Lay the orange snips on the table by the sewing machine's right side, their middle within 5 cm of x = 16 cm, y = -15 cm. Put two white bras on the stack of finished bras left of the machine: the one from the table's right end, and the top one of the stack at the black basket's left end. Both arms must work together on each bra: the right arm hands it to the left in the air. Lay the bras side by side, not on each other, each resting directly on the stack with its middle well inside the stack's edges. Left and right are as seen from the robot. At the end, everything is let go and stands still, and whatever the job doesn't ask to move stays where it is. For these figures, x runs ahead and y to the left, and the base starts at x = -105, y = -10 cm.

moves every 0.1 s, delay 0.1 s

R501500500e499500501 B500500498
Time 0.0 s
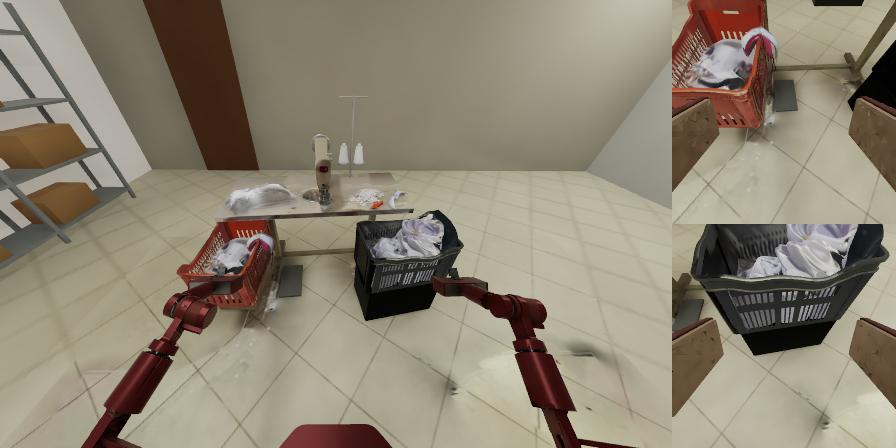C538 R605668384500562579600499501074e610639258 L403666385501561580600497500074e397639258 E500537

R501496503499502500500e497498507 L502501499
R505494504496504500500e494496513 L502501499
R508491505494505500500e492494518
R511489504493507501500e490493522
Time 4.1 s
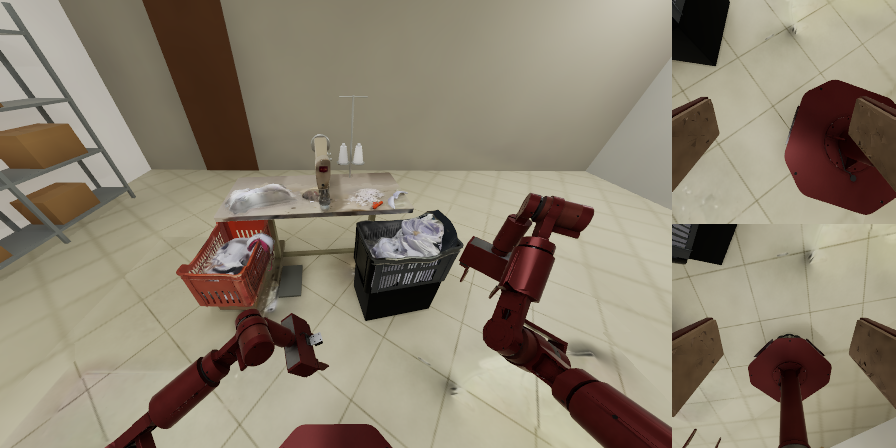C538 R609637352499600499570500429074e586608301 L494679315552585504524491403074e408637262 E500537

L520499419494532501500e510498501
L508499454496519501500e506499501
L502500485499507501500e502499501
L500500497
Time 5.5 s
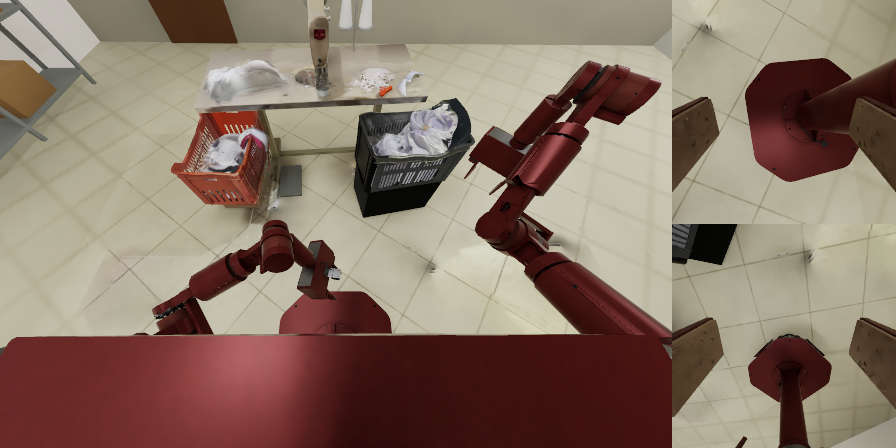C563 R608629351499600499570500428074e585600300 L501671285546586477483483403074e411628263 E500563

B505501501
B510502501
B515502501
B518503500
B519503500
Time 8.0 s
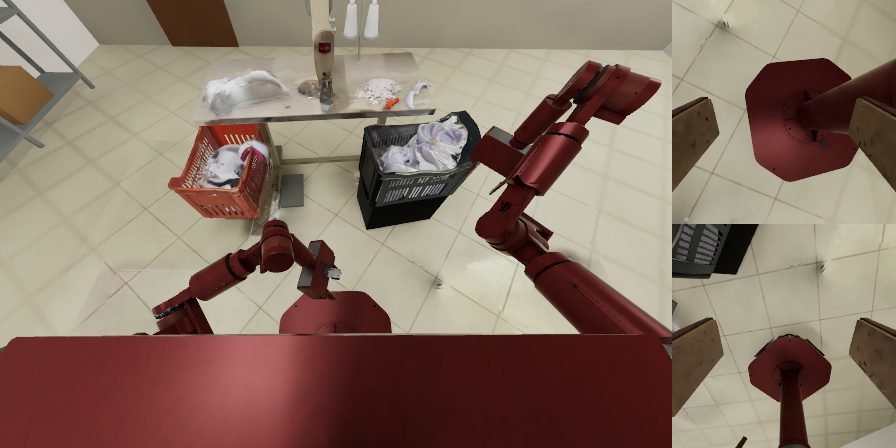C563 R606629351499600499570500429074e584600300 L500671285546586477484483403074e410628262 E500563

B519504502
B519504501
B519504501
B519504501
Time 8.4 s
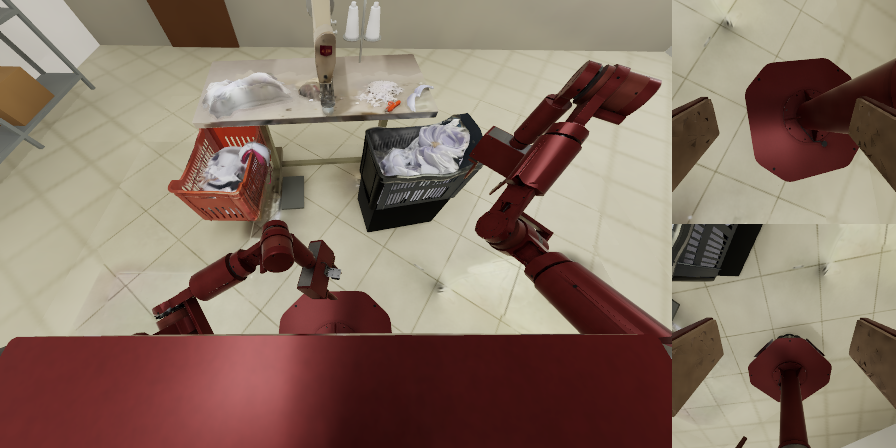C563 R609629350499600499570500428074e586600299 L503671284546586477483483403074e413628262 E500563

B518504501
B518504501
B518504501
B519504502
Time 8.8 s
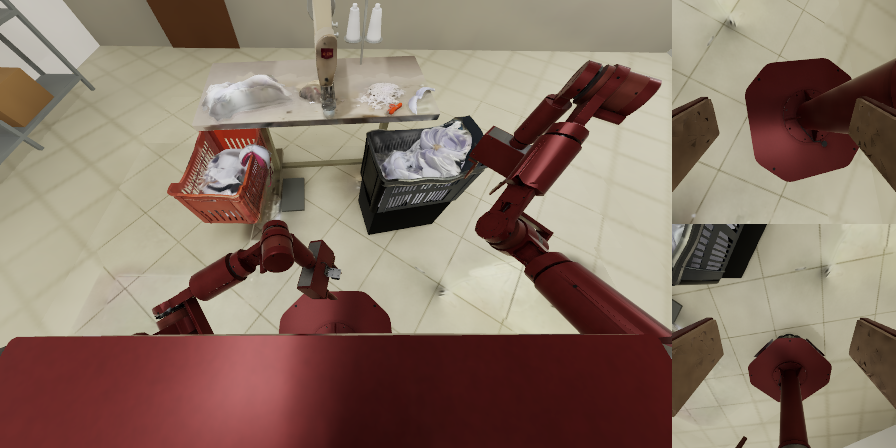C562 R604628353499600499570500429074e582598302 L499670286546586477484483403074e409627263 E500563

B519504502
B519503501
B519503501
B518503501
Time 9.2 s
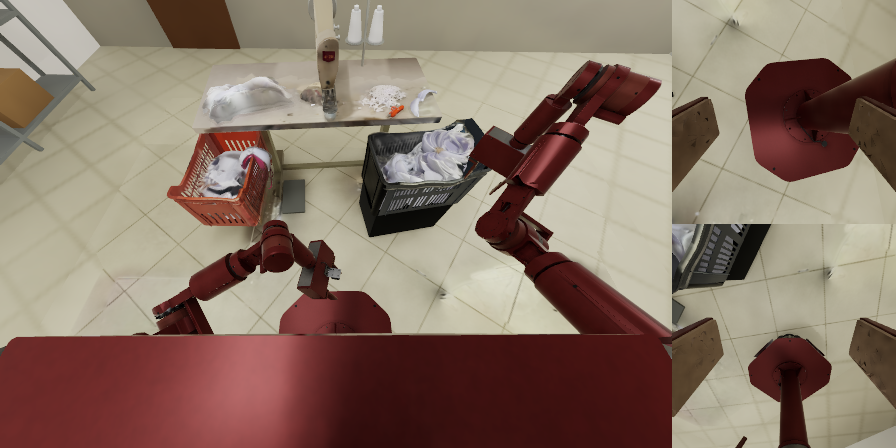C563 R608627346499600499569500428074e586598296 L502669281546586477482483403074e411626259 E500563

B518504501
B518504501
B519504501
B519504501
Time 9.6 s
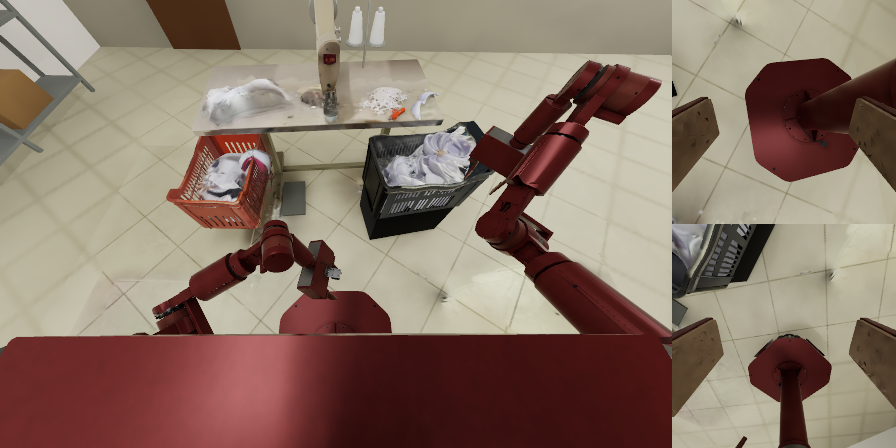C563 R607631355499600499570500428074e585601304 L501672289546586477483483403074e411630267 E500563

B519504501
B519504502
B519504502
B519504501
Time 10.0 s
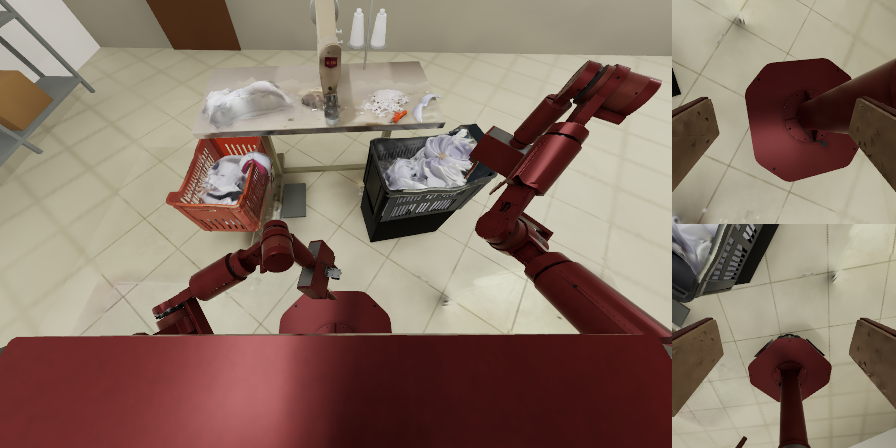C563 R606629351499600499570500429074e583600300 L500671285546586477483483403074e410628262 E500563

B518504501
B518504501
B518504501
B519504501
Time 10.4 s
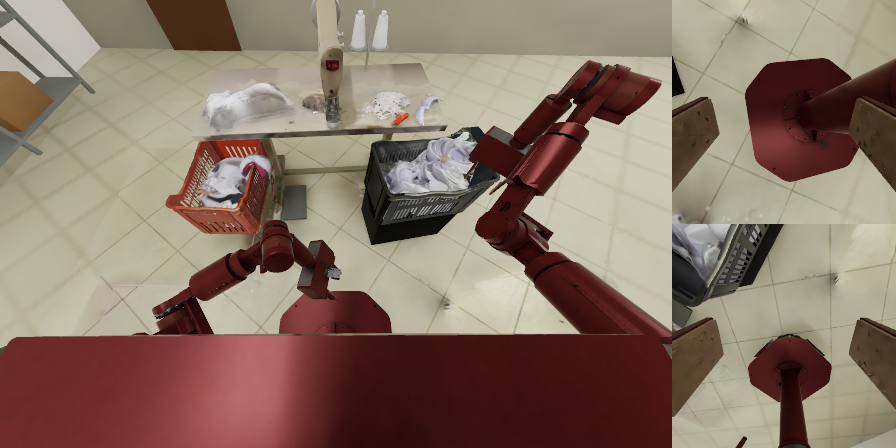C562 R606627350499600499570500428074e584598299 L500669284546586477483483403074e410626262 E500563

B519504501
B519504501
B519504502
B518504502
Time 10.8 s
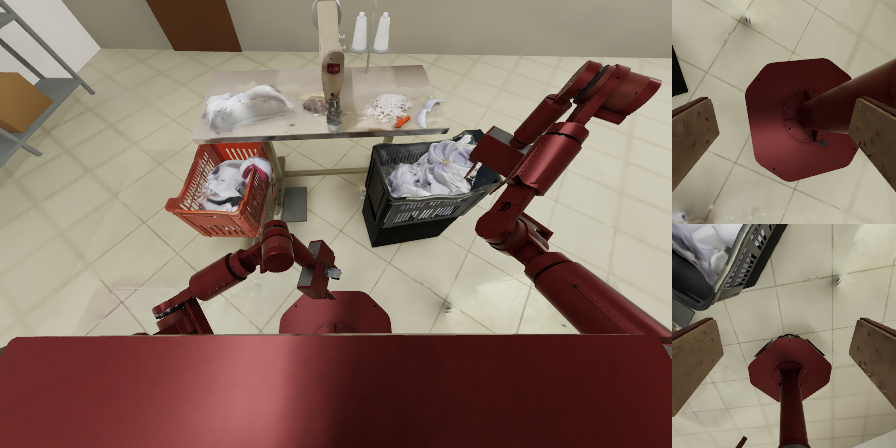C563 R606630349499600499571500429074e584600298 L500671282546586477484483403074e411629259 E500563

B518504501
B518504501
B519503501
B519503501
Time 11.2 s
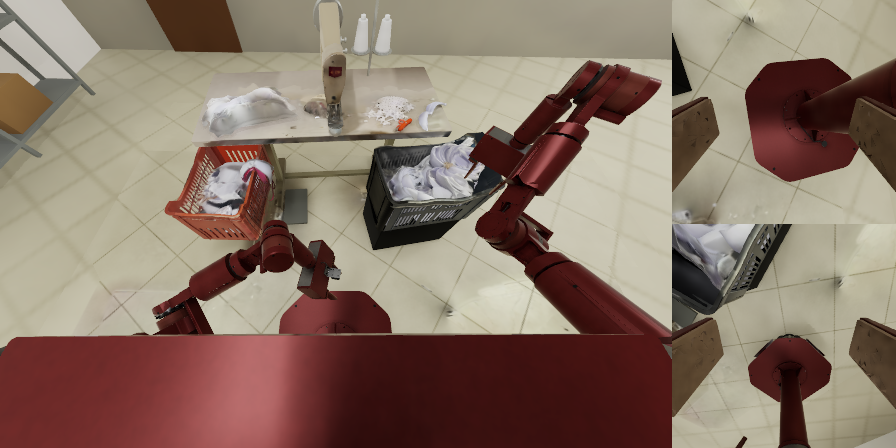C563 R606630349499600499570500428074e584601298 L500672283546586477483483403074e410629261 E500563

B519503501
B519504502
B519504502
B519504501
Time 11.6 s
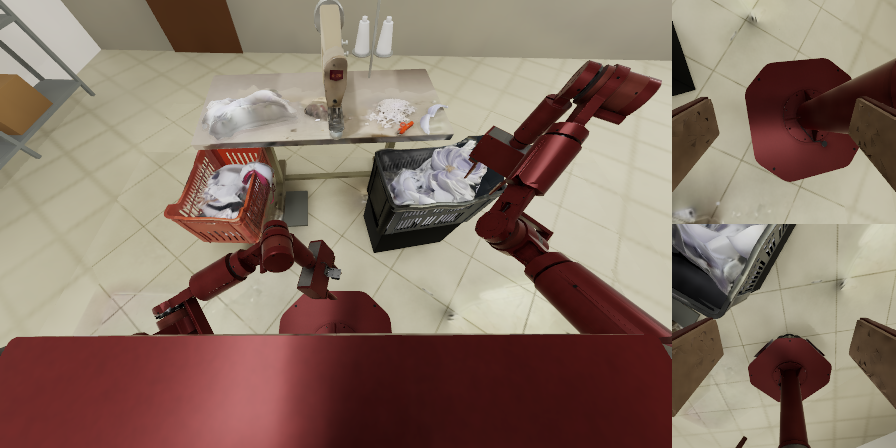C562 R607628354499600499570500429074e585598303 L502669287546586477483483403074e412627264 E500563

B519504501
B519504501
B518504501
B518504501
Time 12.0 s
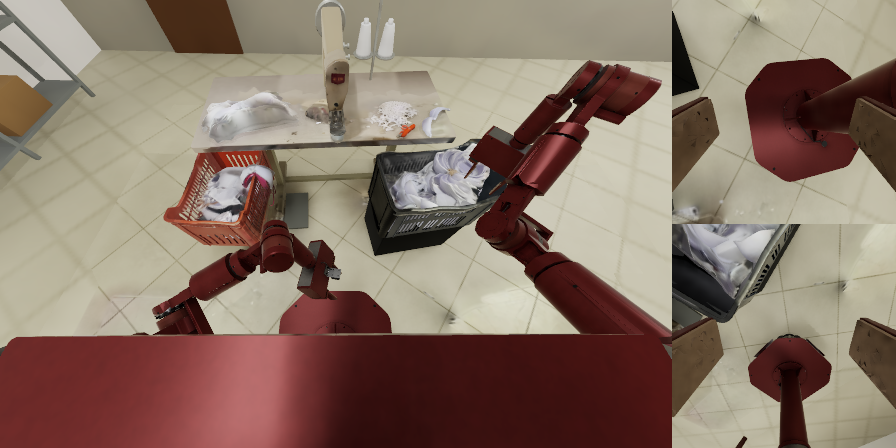C563 R607628350499600499569500428074e584598299 L500669285546586476482483403074e409627264 E500563

B518504501
B519504501
B519504501
B519504501
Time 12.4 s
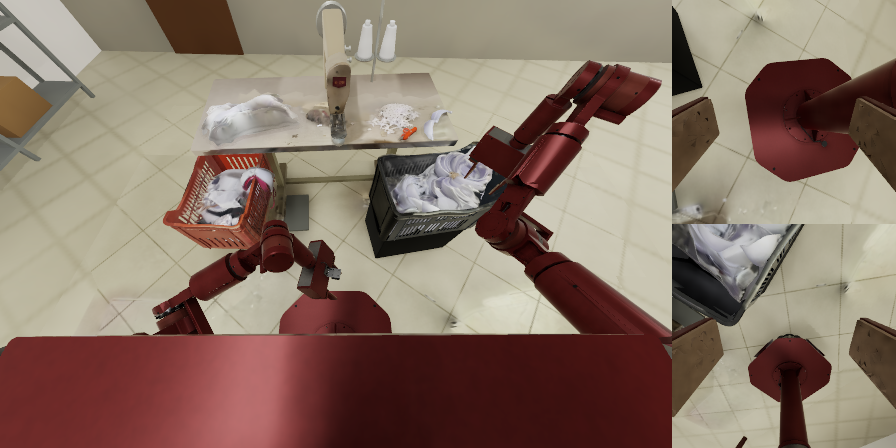C562 R601626354499600499569500428074e578597303 L495668288546586476482483403074e404625267 E500563

B519504502
B518504502
B518504501
B518504501
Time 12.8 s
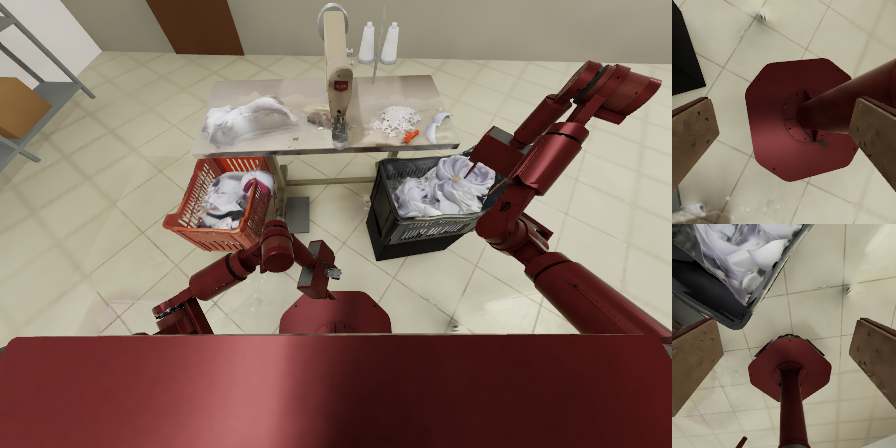C563 R605628352499600499571500429074e583599300 L500670284546586477484483403074e410627261 E500563

B519504501
B519503501
B519503501
B519504501
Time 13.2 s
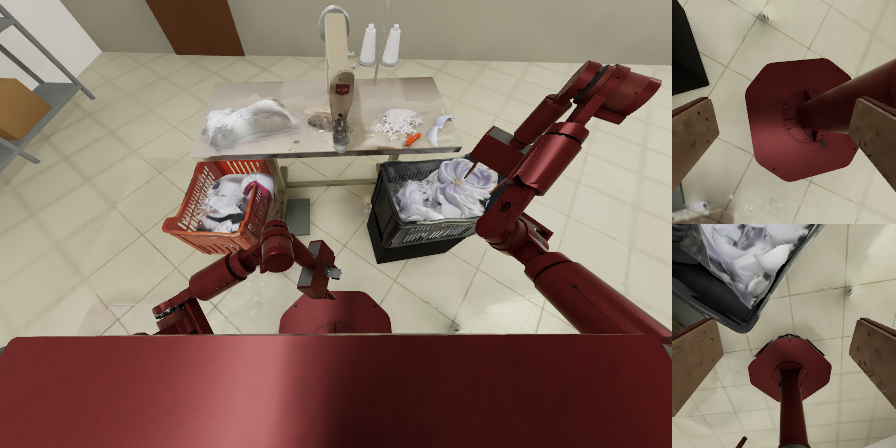C563 R605629351499600499570500429074e583600300 L499671285546586477483483403074e409628263 E500563

B519504501
B519504501
B519504502
B518504502
